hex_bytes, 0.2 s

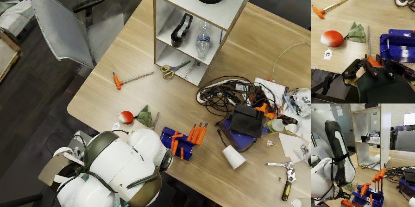R -32 1292 130, 18 85 49, 94 1 -35, 35. Camera 1345, 1 97 26, 100 -1 0

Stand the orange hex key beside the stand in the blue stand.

7C380388380080080091E
